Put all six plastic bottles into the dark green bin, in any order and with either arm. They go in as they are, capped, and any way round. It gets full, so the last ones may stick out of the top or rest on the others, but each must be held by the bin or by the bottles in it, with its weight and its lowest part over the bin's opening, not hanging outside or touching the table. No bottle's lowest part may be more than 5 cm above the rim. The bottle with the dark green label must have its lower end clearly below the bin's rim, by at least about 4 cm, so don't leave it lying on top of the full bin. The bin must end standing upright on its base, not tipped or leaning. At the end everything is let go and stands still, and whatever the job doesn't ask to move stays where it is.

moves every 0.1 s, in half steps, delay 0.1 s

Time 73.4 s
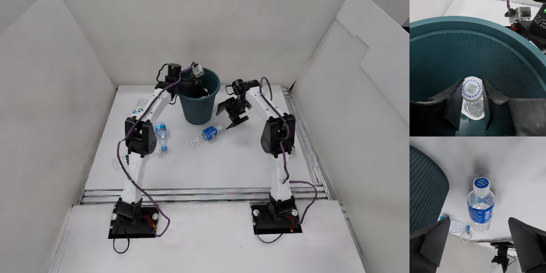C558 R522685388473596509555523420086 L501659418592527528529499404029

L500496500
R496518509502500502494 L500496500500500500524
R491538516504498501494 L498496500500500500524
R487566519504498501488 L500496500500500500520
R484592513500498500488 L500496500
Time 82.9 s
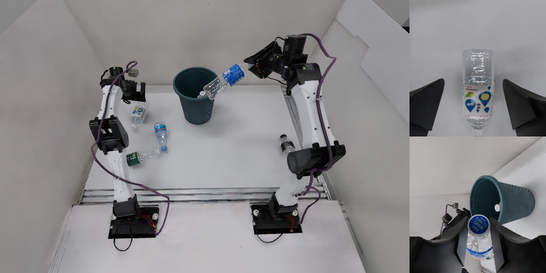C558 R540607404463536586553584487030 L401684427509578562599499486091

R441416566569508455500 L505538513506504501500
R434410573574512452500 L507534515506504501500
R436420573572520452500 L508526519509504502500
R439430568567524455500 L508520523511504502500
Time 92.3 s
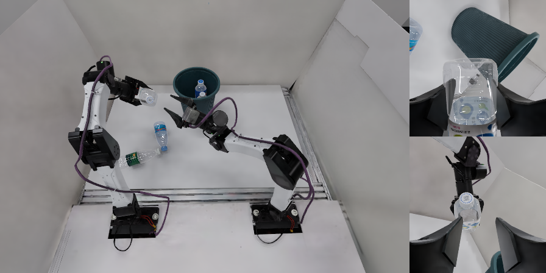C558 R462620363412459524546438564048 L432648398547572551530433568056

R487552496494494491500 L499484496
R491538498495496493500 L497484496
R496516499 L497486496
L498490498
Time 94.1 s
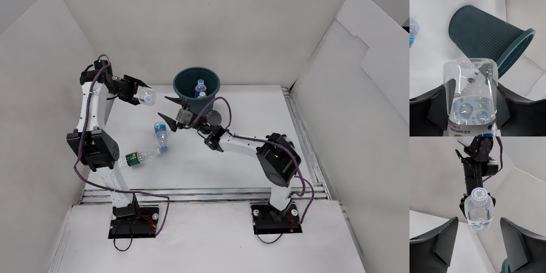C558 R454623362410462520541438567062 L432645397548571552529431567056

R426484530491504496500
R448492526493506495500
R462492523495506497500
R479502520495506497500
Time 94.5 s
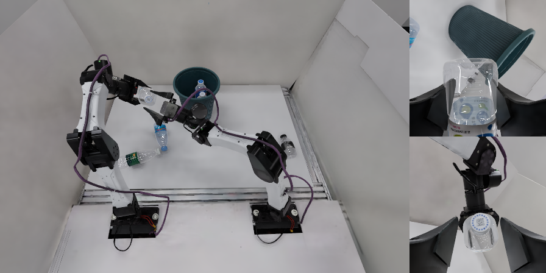C558 R442617365410462519540439568062 L432645397548571552529431567056

R489506516495506497500
R494508513497506496500
R496504511
R496502511
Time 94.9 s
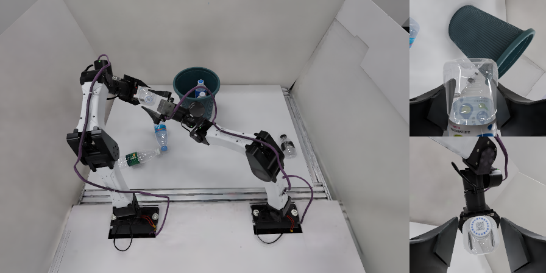C558 R441618366409463520540439569062 L432645397548571552529431567056

R496502511
R496500509
R497502507
R499502504
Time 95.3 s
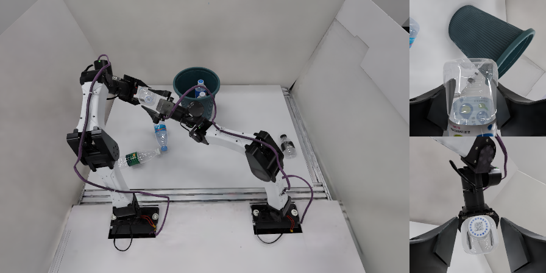C558 R441618367409463521541439568062 L432645397548571552529431567056

hold
hold
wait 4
R500498498500498502494
R500498498500498502494
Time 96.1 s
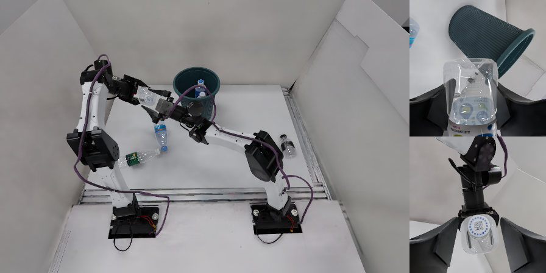C558 R441618367409464522541439568062 L432645397548571552529431567056

R500498498500498500488
R502498498500498502488
R502496498500498502488
R502496498500498502488
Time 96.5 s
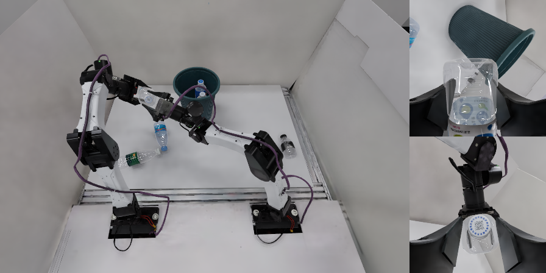C558 R441619367409464522541439568047 L432645397548571552529431567056

R502496498500498502488
R502496498500498502488
R502498498500498500488
R502498498500500500488
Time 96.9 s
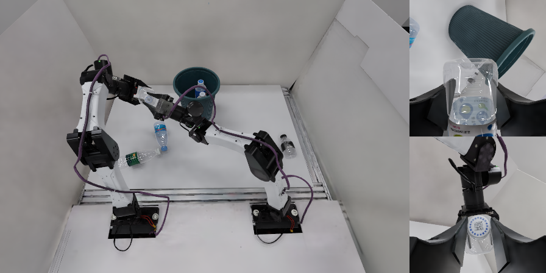C558 R441618367409463522541439568029 L432645397548571552529431567056

R502498500500500500488
R502498500500500500494
R502498500500500500494
R502498500500500500494
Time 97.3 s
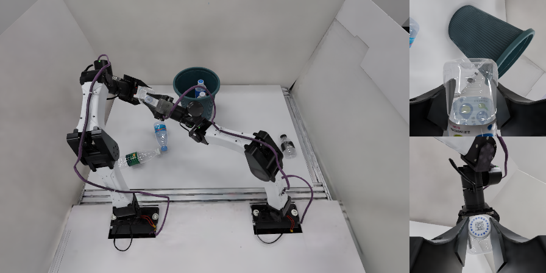C558 R441618367409463522541439568029 L432645397548571552529431567056

R502498500500500500504
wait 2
L500502500500500500535
L500502500500498500535
L500500500500500500527
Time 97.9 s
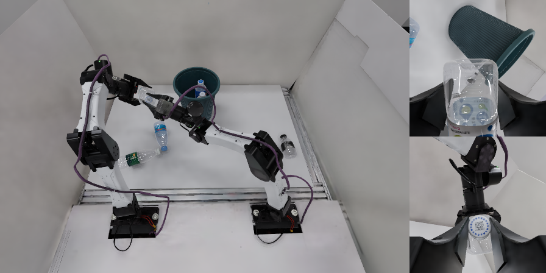C558 R441618367409463521541439568029 L432645397548571552529432567089

hold
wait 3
L487490486498500498500
L475480474496502499500
L453466464494502501500
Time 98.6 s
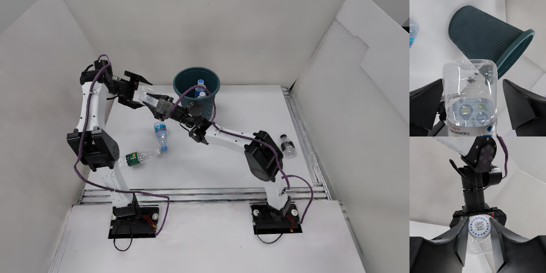C558 R441618367409463521541439568029 L432645397547571552529432567091

L435452459496502503500
L428460452499506518500
L433472445500508533500
R505494517487502496500 L442486442501512547500
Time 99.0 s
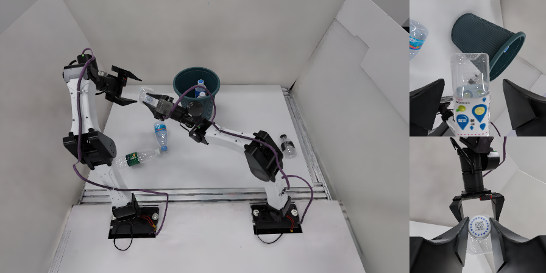C558 R441618367409463521541439568029 L421637394542571556531431565091

R511488537477504494500 L444494441500514557500
R528458564462510495500 L444502439500516565500
R551422590455518500500 L443500435501518569500
R584396613452526507500 L450496428503522573500
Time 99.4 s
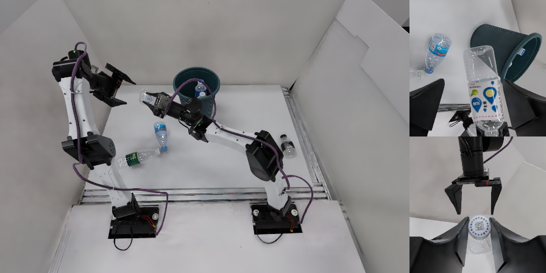C558 R441618370408469525539445574029 L414636389527579555551440561091

R608390620451532509500 L459486422506528574500
R625400613449536510500 L469486422507534572500
R635404603449536511500 L474486438509540570500
R639424590447536510500 L478502447506546566500
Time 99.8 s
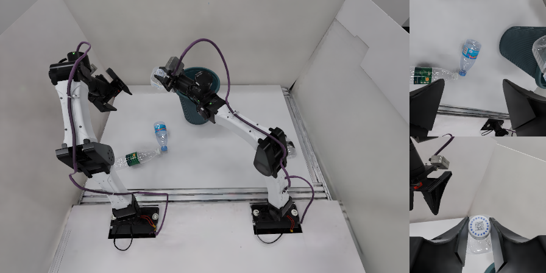C558 R455603389415472544552463577029 L409637378509585553574459553091

R637442582447536510500 L481512455504550564500
R623478569446534506500 L488522459501554561500
R607508559445530502500 L493520463503558558500
R569550552452522495500 L499522464502564557500
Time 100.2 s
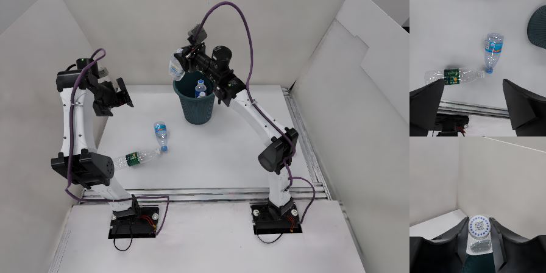C558 R474593402425480563566482573029 L410641371499586550593482532091

R540574552459518489500 L504526465502568557500
R508604555465512484500 L512532465498572555500
R485630564466508480500 L517536468496574556500
R478644567467506478500 L523540471494574554500
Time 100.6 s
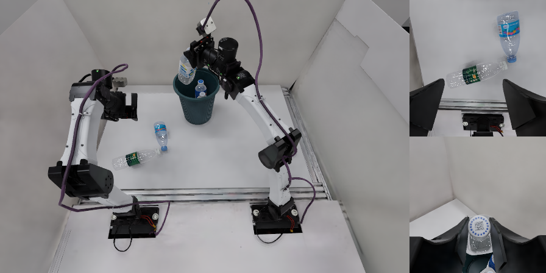C558 R480597407430492571571492570029 L413648364496588548600505499091

R479640561472504479500 L527546471491572552500
R485620550476504482500 L535550469489570553500
R490600543483504485500 L539554468488570553500
R493584538488504490500 L545558467488566555500
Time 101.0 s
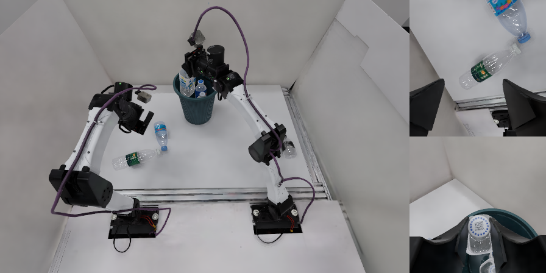C558 R476619415430511570571496571029 L422659358493590542586527457091

R493582538490506492500 L547560467486564556500
R495584538490506492500 L547560467488556555500
R496594542490506492500 L545558467489550553500
R496600542490508492500 L539556470493540548500
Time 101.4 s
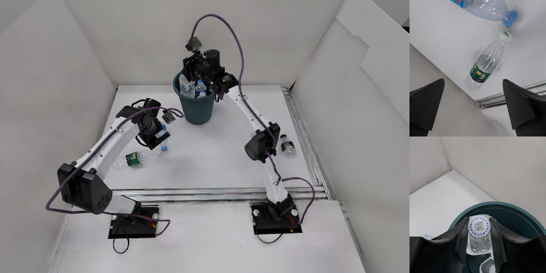C558 R474627418431516570571497571029 L432669353486592538562538431091

R497600541491508494500 L534556473494534546500
R499598541491508496500 L523554481496526542500
R499598541493508497500 L517552485495522538500
R501596536494508499500 L502542491497514527500
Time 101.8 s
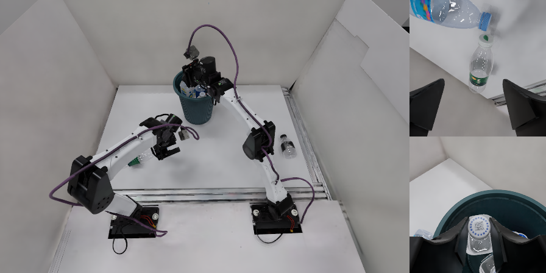C558 R473639421432523570572498570029 L441678348477590538539544419091

R502596534496508499500 L493534493498508521500
R505580529498508498500 L483520497499504514500
R507564525500508500500 L483510497500502512500
R508540523502506502500 L483506497500502510500
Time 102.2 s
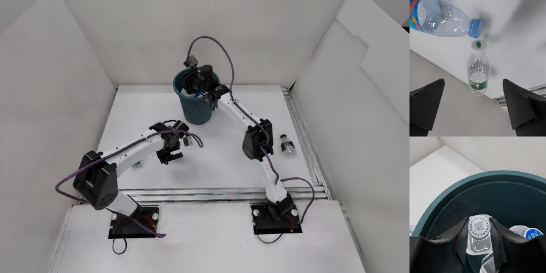C558 R473653422434528570573500568029 L443682348474589538532545417091

R508526521502506502500 L484504493498502511500
R506508521505504503500 L482504493498500511500
R506502521505504503500 L482504491498500511500
R508504519504504501500 L484504493498500511500
